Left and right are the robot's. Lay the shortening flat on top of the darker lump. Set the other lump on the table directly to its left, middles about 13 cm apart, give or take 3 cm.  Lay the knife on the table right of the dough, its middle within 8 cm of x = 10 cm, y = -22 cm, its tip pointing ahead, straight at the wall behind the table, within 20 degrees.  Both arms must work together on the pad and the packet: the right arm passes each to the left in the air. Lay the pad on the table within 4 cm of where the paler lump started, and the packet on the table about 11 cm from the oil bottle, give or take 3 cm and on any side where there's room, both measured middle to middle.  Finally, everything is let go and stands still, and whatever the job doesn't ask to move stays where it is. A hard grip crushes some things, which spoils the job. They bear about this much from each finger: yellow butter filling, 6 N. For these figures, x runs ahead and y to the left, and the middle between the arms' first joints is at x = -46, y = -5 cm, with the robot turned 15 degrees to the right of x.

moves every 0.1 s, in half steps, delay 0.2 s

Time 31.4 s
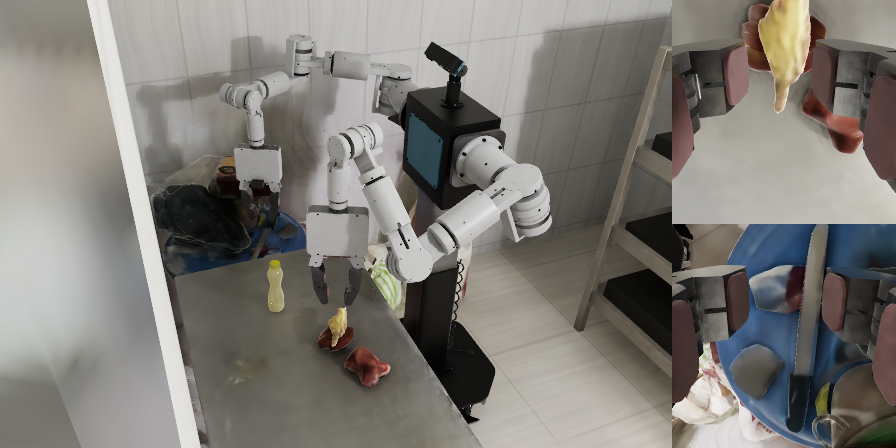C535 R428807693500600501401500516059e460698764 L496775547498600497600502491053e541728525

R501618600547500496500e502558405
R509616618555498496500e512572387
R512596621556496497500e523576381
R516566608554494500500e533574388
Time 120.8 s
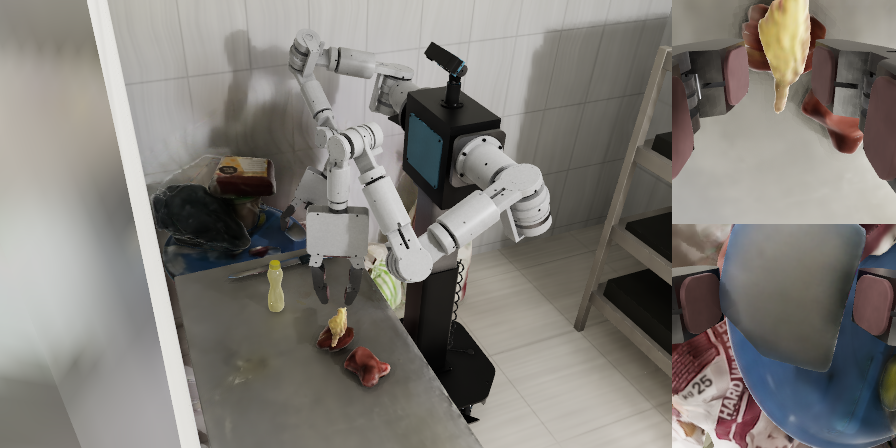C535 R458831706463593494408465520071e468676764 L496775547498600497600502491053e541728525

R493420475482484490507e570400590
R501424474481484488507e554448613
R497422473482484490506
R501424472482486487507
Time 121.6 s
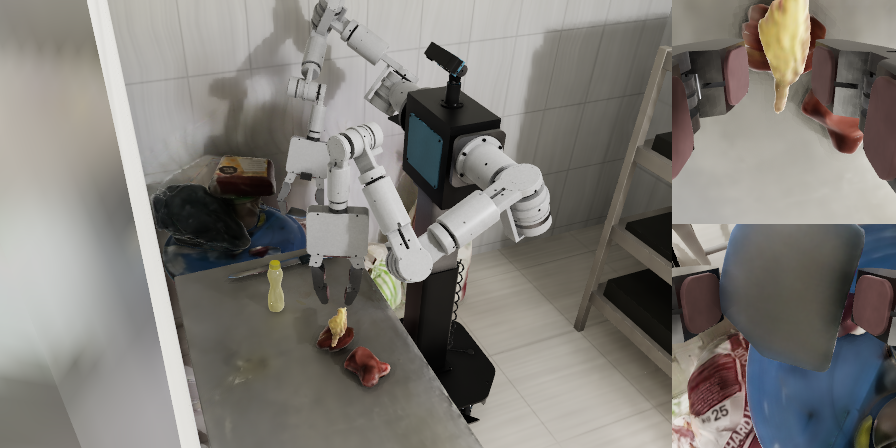C535 R461808698481594471402482505071e482661799 L496775547498600497600502491053e541728525

R500500500500500500505
R500500500500500500506
R500498492500500500507e497504500
R495492469497496500506e487512491
R492484440497490500506e476520479
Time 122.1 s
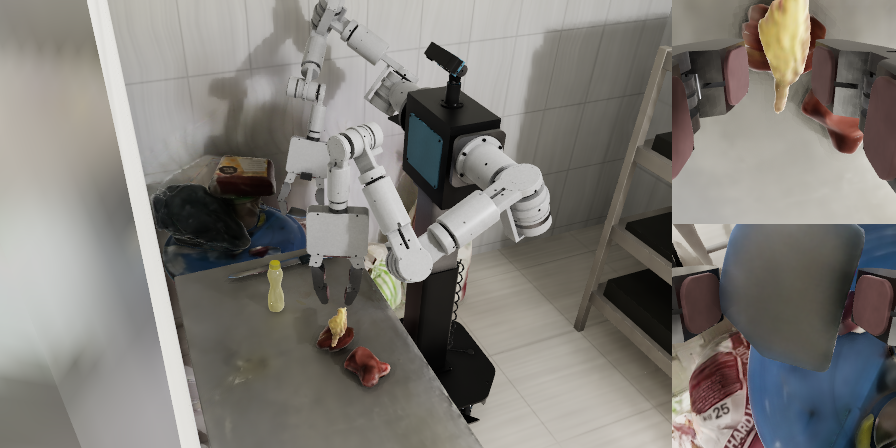C535 R461807697481594471402482504071e481663798 L496775547498600497600502491053e541728525

R493478415497486500507e462532461
R500470390493484499507e456544453
R506464374490484496507e452556446
R514456365490484493507e450566439
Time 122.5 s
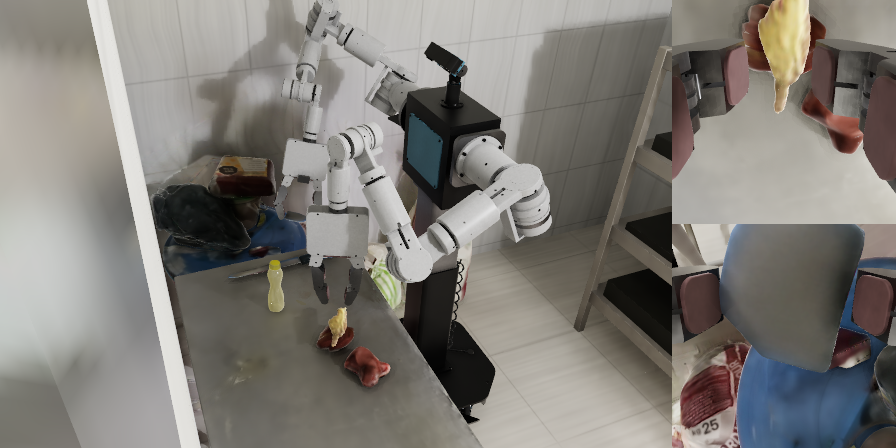C535 R459802680484593467402481496071e474669792 L496775547498600497600502491053e541728525

R522452364488486489506e453572436
R530450368487488488505e458576436
R527448380486490485506e466578440
R534448393486490482507e471576445
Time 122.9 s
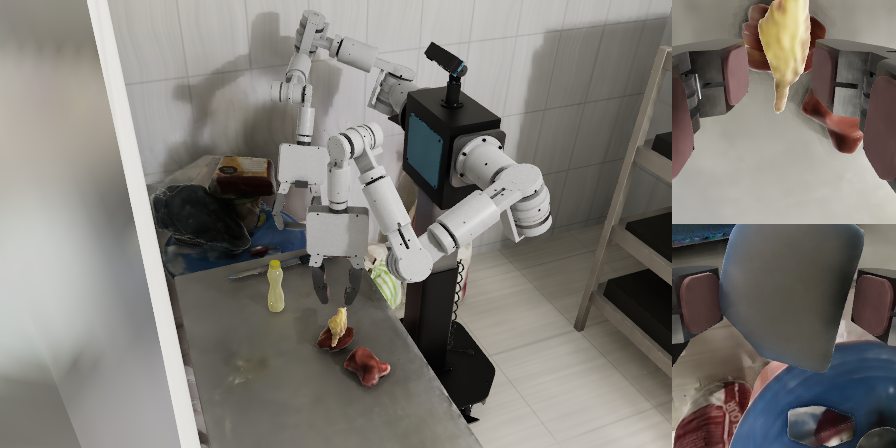C535 R462792652493590458402486487071e465683780 L496775547498600497600502491053e541728525

R529452411486494482507e480570453
R525462433489496482507e487560461
R517472454492496488507e491544474
R508484473495498493506e496526483
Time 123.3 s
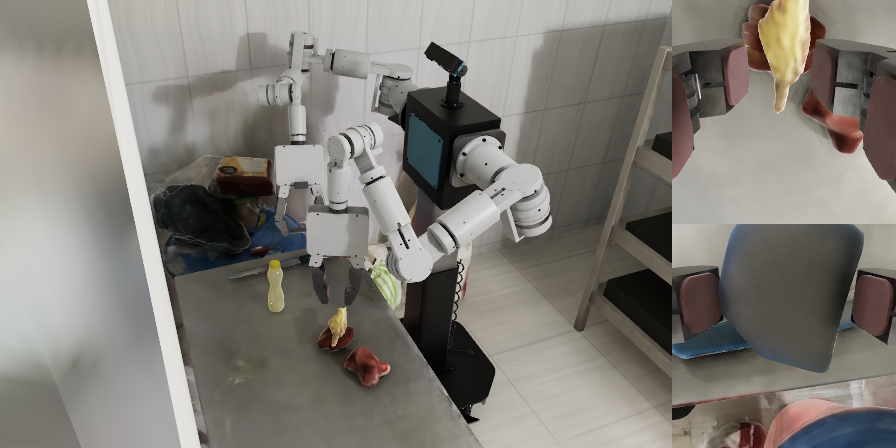C535 R468782633507586450402497482071e460696770 L496775547498600497600502491053e541728525

R504494490497500497505e498510496
R501498499499500499506
R500500500500500500507
R500500500500500500506
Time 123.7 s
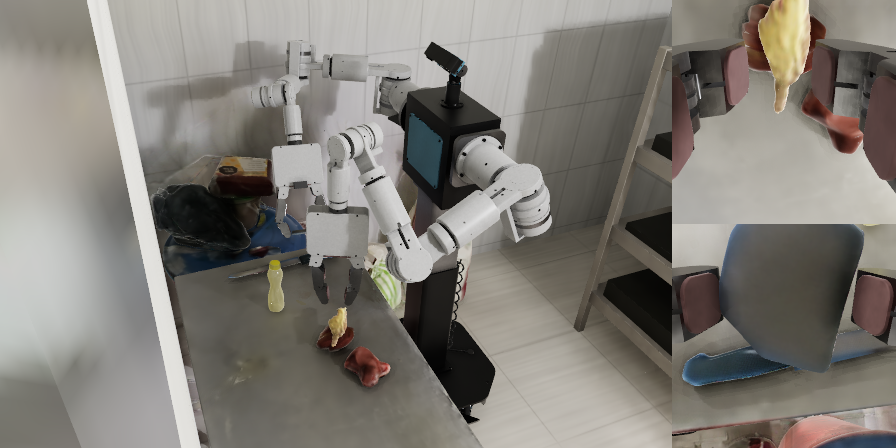C535 R470780629510585448402500480071e459701767 L496775547498600497600502491053e541728525

R500500500500500500506
R500500500500500500507 L500502503501498499500e499500501
R500500500500500500507 L498506511504492498500e500502500
R500500500500500500507 L494512524508486500500e503508500
R500498500500500500507 L492516533513482501500e504516498
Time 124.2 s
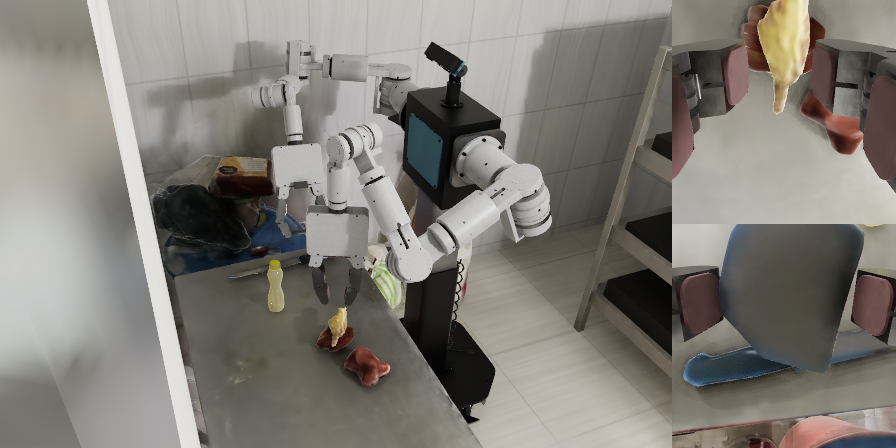C535 R470780629510585448402500480071e459701767 L496776548499600498600501494053e541729525

R500500500500500500507 L490520544517476499500e507520498
R500500500500500500507 L489522554521468497500e508522497
R500500500500500500506 L489522560524464497500e510526495
R500500500500500500506 L488520567527462494500e511530497
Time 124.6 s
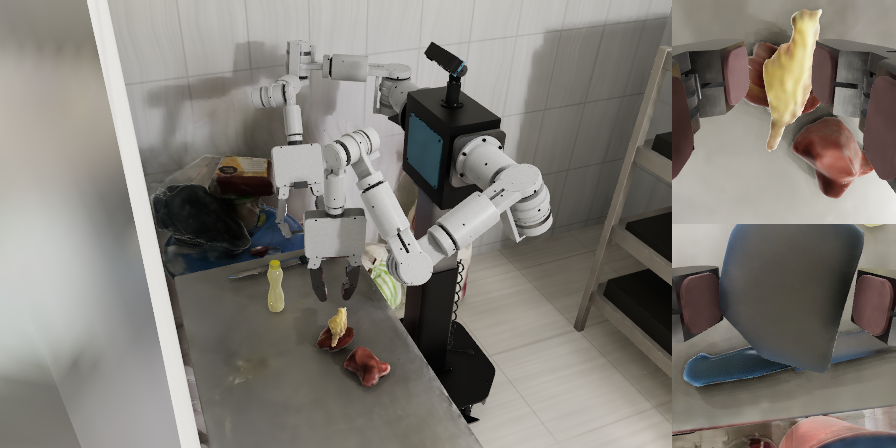C535 R470780629510585448402500480071e459701767 L494780558498599511599500513053e542732525

R500500500500500500507 L487516572529458491500e511530499
R500500500500500500506 L484512575530454487500e513532498
R500500500500500500505 L484506577532452486500e514532496
R500500500500500500506 L483500576534452483500e517536496
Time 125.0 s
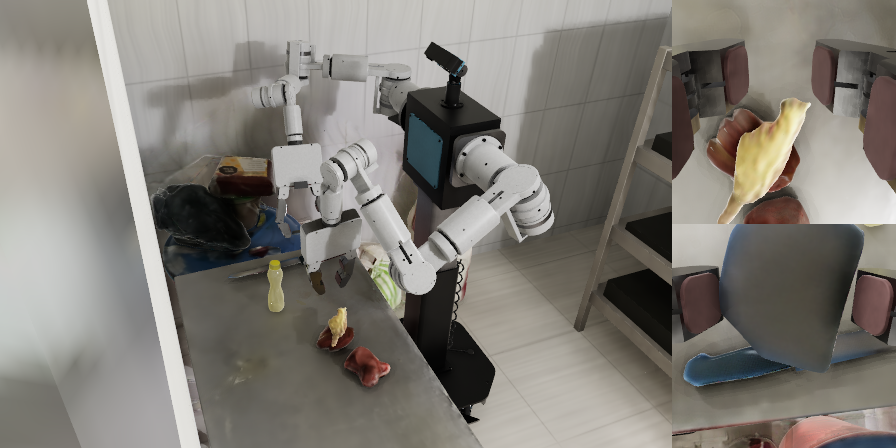C535 R470780629510585448402500480071e459701767 L491783574498595531589488544053e545739525

R500500500500500500506 L481496575534452480500e517536499
R500500500500500500506 L478488572534450477500e517534499
R500500500500500500507 L478482566534452474500e517532499
R500500500500500500507 L479478559534456471500e517532499
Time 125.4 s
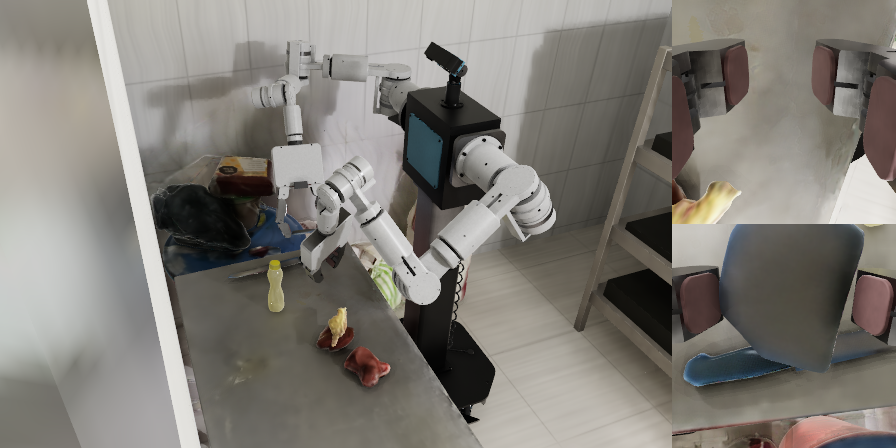C535 R470780629510585448402500480071e459701767 L486782592495584554563461567053e548746524

R500500500500500500508 L477474552534458471500e517530499
R500500500500500500508 L474472544532460473500e520532499
R500500500500500500506 L477472538530464473500e518528500
R500500500500500500506 L478472531527468473500e516524501
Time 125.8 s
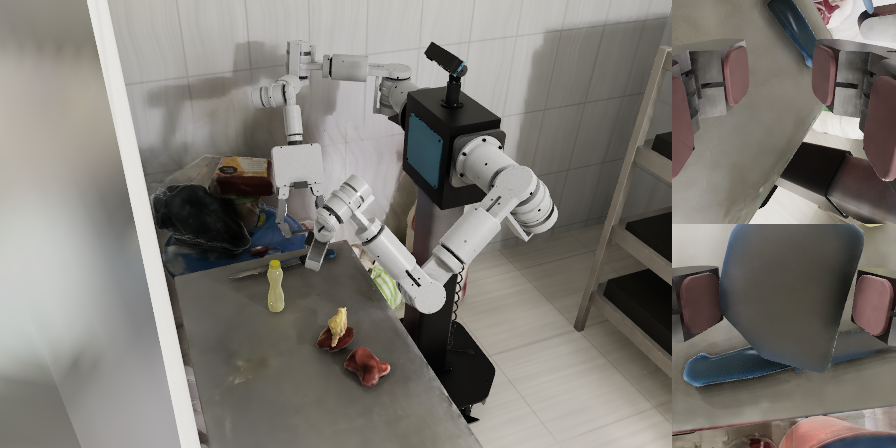C535 R470780629510585448402500480071e459701767 L481775604490569571527433569053e552752524

R500500500500500500507 L479474524526472475500e514520499
R500500500500500500506 L482478517522478479500e513518501
R500500500500500500505 L485482511518482483500e510514501
R500500500500500500506 L488486508512488487500e507510501
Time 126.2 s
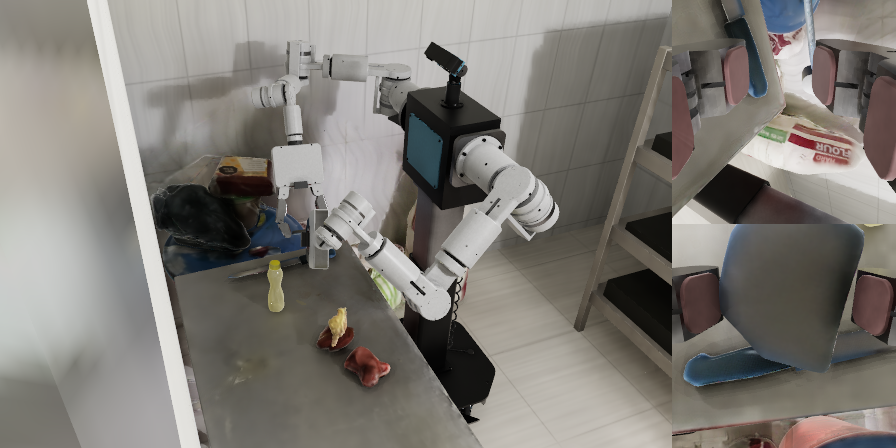C535 R470780629510585448402500480071e459701767 L476769609486557581499418558053e555757524

R500500500500500500507 L495492503507494493500e503504500
R500500500500500500507 L499496501e503502500
R500500500500500500507
R500500500500500500507
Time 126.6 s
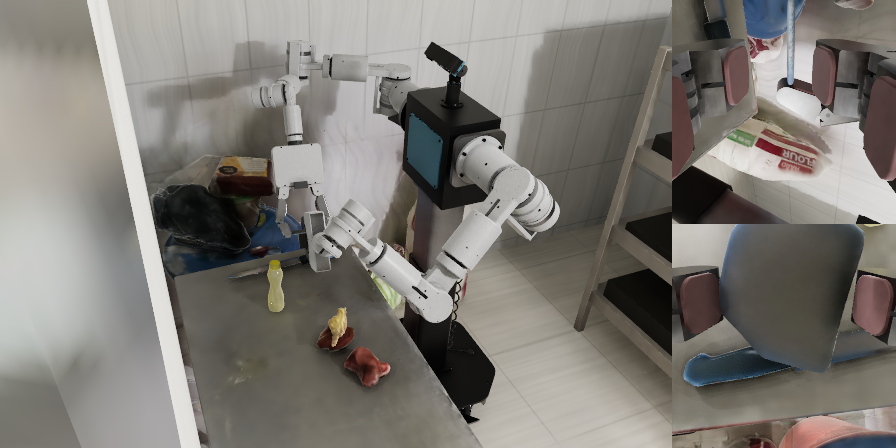C535 R470780629510585448402500480071e459701767 L474767610485553583490415552053e556759524

R500500500500500500508
R500500500500500500508
R500500500500500500507 L486530546e493518526
R500500500500500500507 L466576634e484552575
R500500500500500500506 L475578654e486554584
R500500500500500500506 L496536580e494526543
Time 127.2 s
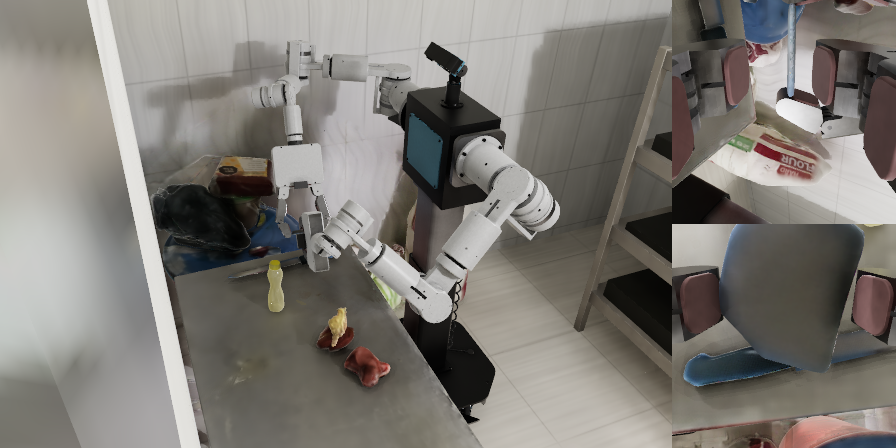C535 R470780629510585448402500480071e459701767 L470775622483553583490415552053e556762528

R500500500500500500507 L502504518
R500500500500500500507
R500500500500500500507
R500500500500500500508
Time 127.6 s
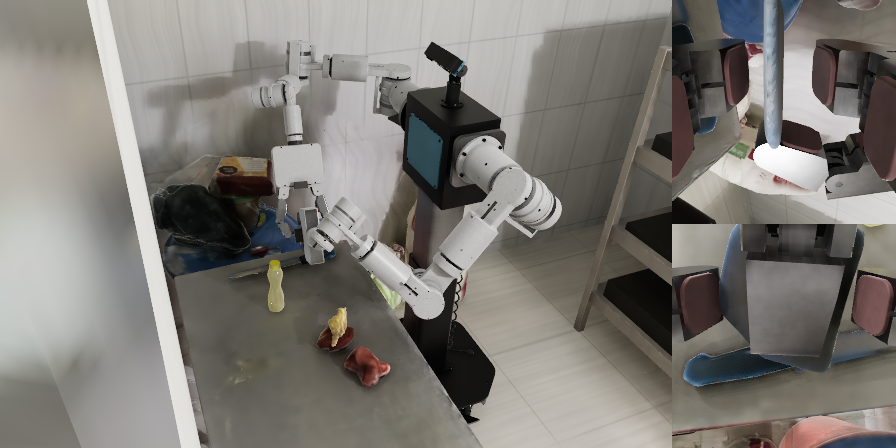C535 R470780629510585448402500480071e459701767 L469779634485552584490415551053e554767537

R500500500500500500508 L500500500500500500486
R500500500500500500506 L500498500500500500486
R500500500500500500506 L500500500500500500482
R500500500500500500507 L500502500500500500485
R500500500500500500507 L500500500500500500493
R500500500500500500508 L500498500500500500494
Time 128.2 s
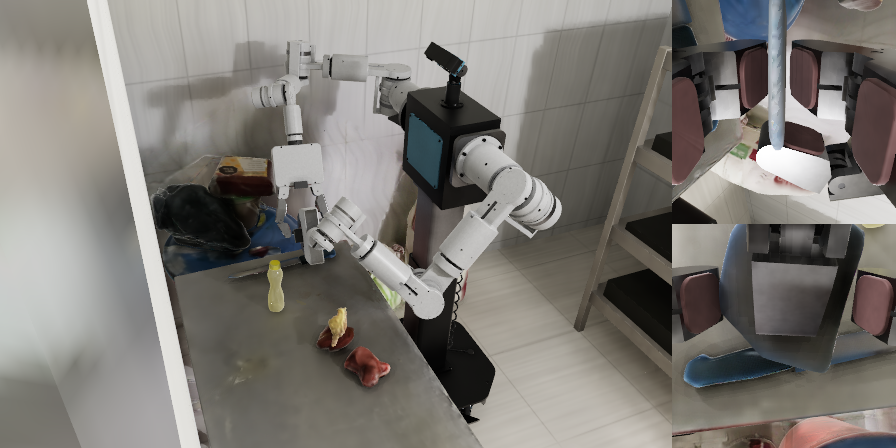C535 R470780629510585448402500480071e459701767 L469779633485553584490415552021e554767537

R500500500500500500508
R500502500500500500507 L500502500
R500500500500500500506
R500498500500500500506 L500500500500500500506
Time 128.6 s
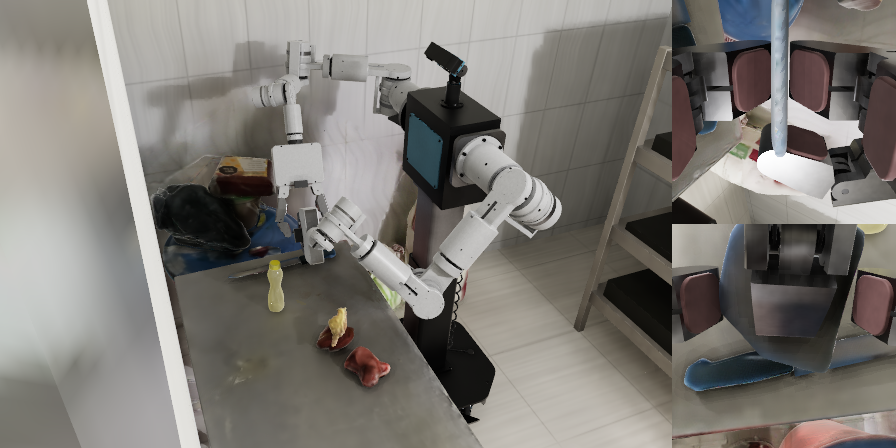C535 R470779628510584447402500480071e459701767 L469779634485553584490415552015e554767537

R500500500500500500507
R500500500500500500507
R500500500500500500507
R500500500500500500506
R500500500500500500516
R500498500500500500518
R499498501500500500511
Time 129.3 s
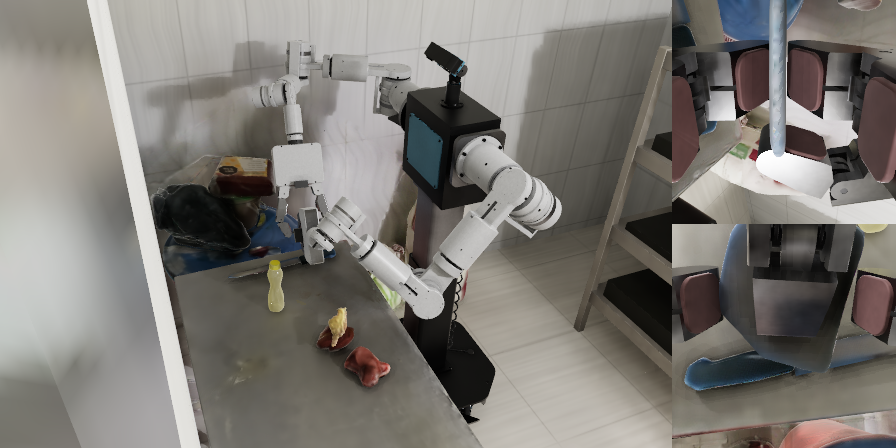C535 R470779628510584447402500480076e459701767 L469780633485553583490415552016e554767537

R499498501500500500511
R501498501500500500510
R501498501500500500509
R497490506500500500508
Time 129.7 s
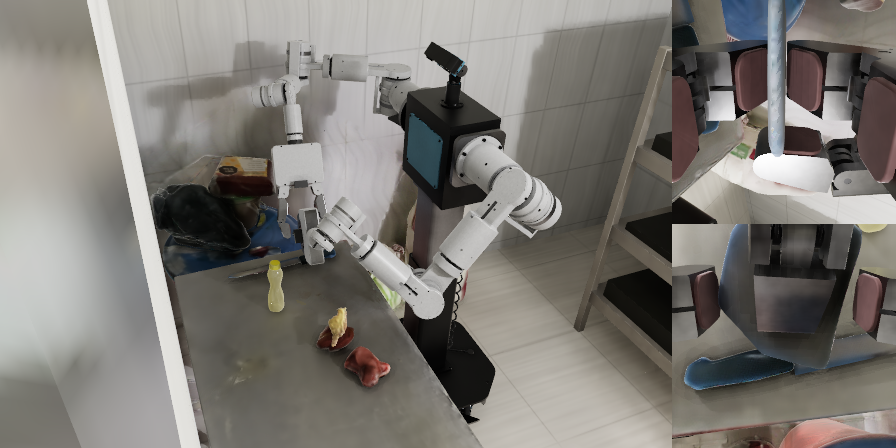C535 R470779629510584447402500480093e459701767 L469780633485553583489415552016e554767537

R496484510500500500507
R495466520
R493450532
R489432539
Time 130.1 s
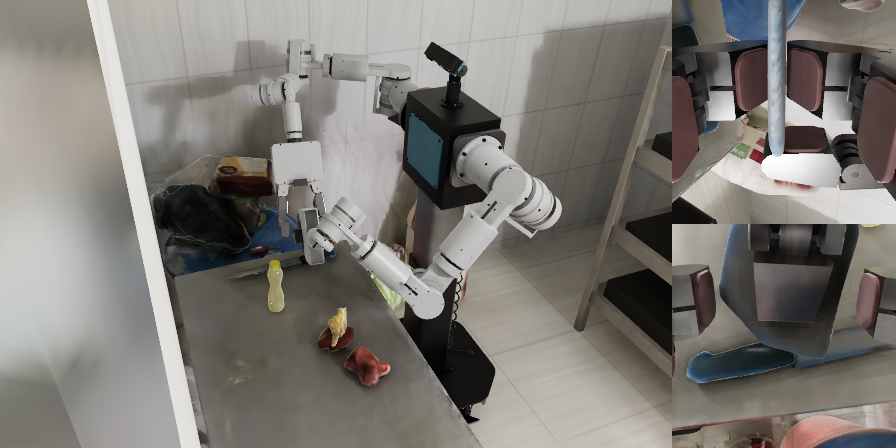C535 R469776632511585448402501481101e460699769 L469780633485553583489415552016e554767537

R488424546
R492454527
R496488504
hold
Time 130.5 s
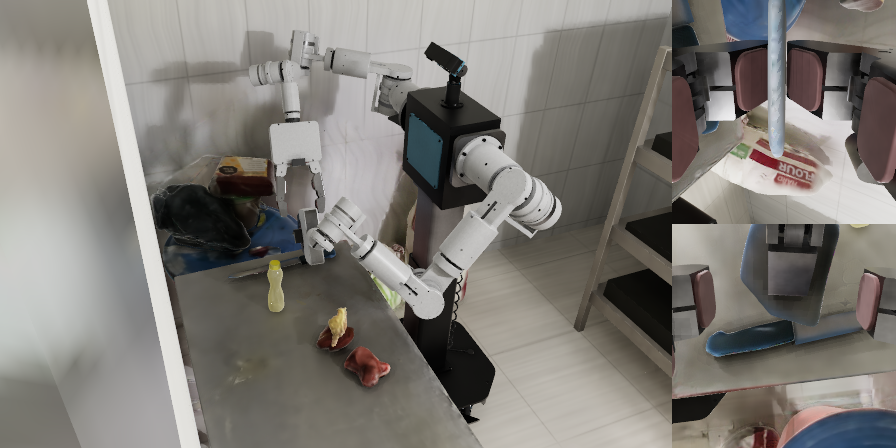C535 R467762640510585447402500481101e461694774 L469780633485553583489415552016e554767537

hold
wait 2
L501504499497502500500e497496500
L507518493492508503500e490486499
L512532484486518506500e481474497
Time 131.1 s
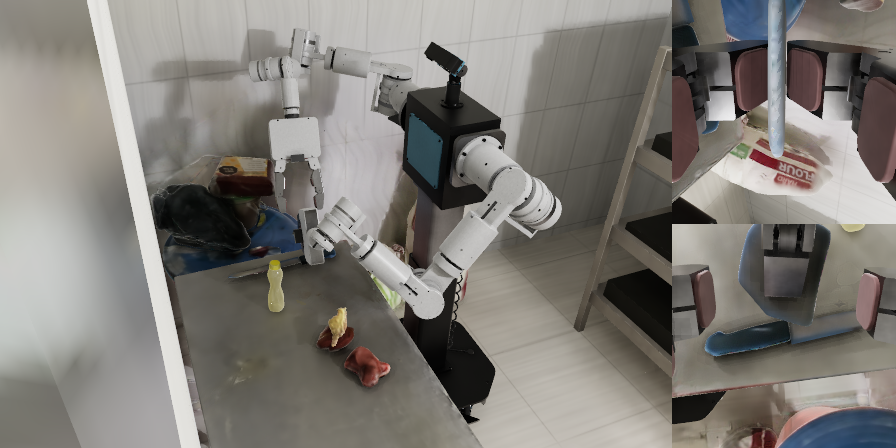C535 R467762639510584447402500481101e461693775 L469779633484553583489415552016e553766536

L520546472481524507500e471460496
L526550459475530507500e467450495
L534552447472536507500e463440496
L537546434472540507500e463434496
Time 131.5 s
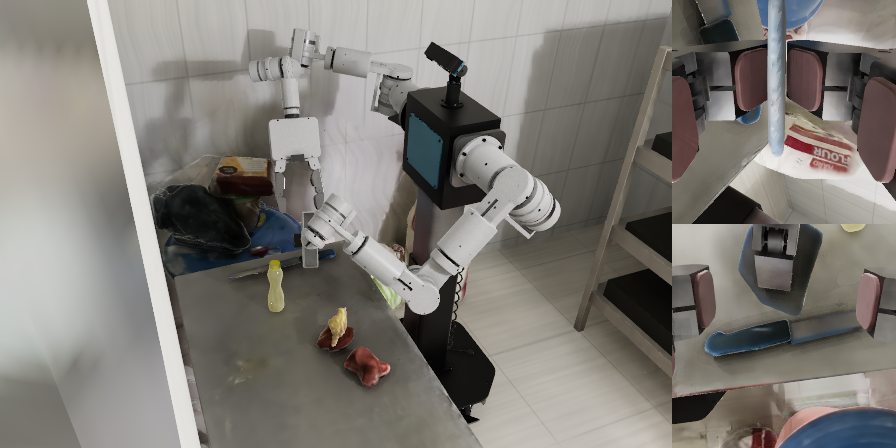C535 R467762639510584447402500481101e461693775 L474789627496564577505424564016e549759535

L544538421473542506500e464430498
L546526412476542503500e466428499
L548514411477542501500e470428500
L546502412482538500500e475430501
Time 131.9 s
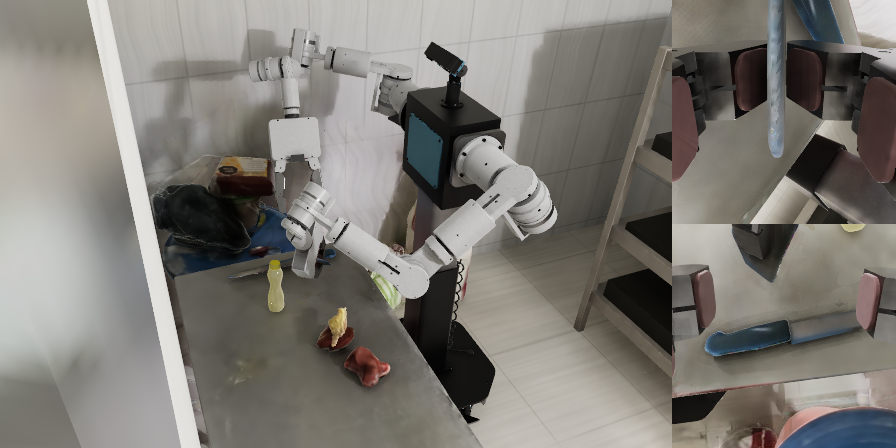C535 R467762639510584447402500481101e461693775 L484798610516578561531438572016e541745535

L541492418486532498500e480438501
L536486430490526496500e485446502
L527486449493518496500e490460502
L515492471494510497500e493476502
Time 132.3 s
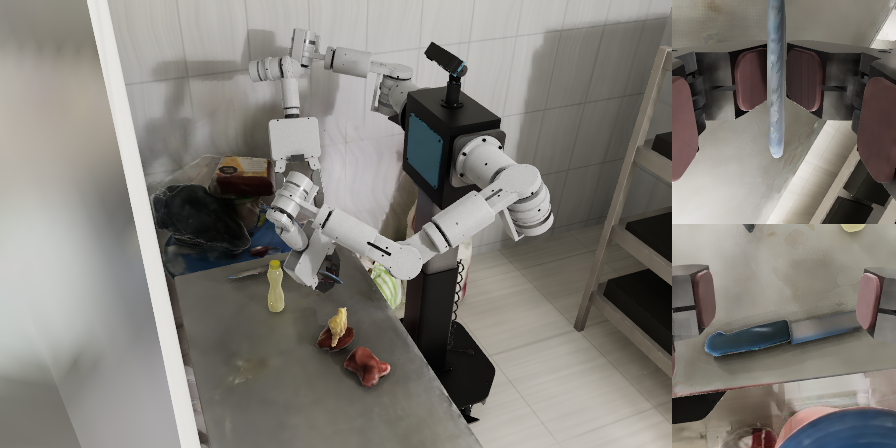C535 R467762639510584447402500481101e461693775 L494798593530584546549445568016e537733535

L504496490e499492501
hold
hold
hold
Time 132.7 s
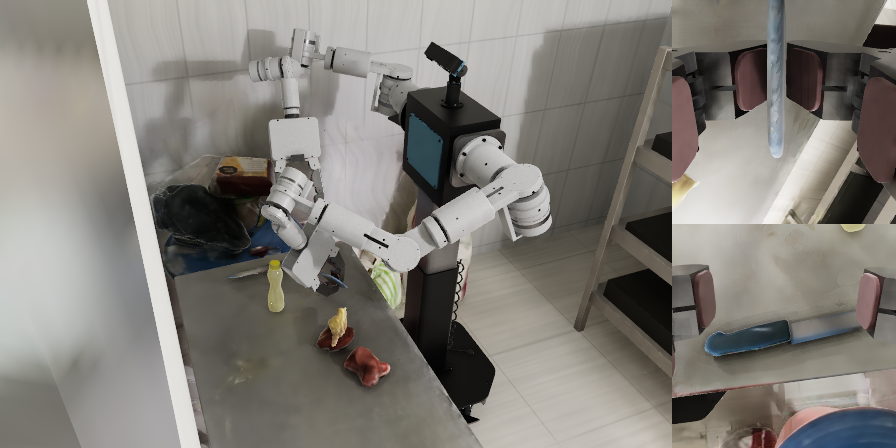C535 R467762639510584447402500481101e461693775 L496797589533584542551446567016e536730536

hold
L500522500e504514498
L500560500e508536497
L503566500e510540498
L504532501e506520500
L500506500
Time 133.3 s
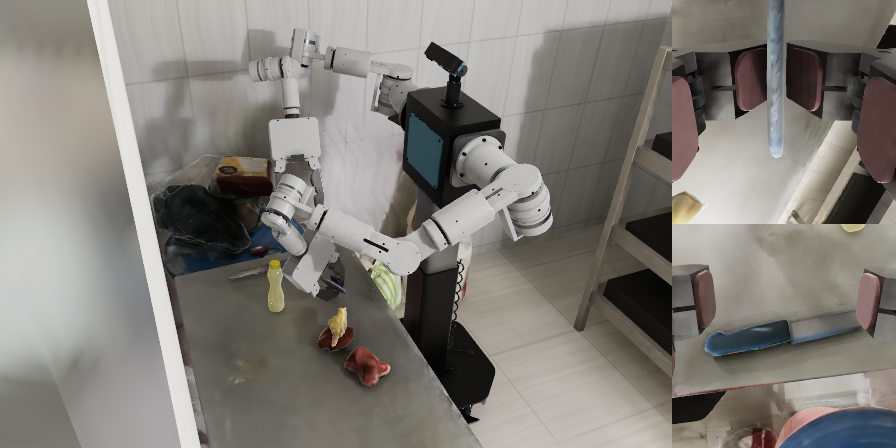C535 R467762639510584447402500481101e461693775 L496806590534584542551446567016e536732536

hold
hold
hold
L501500501501500501510
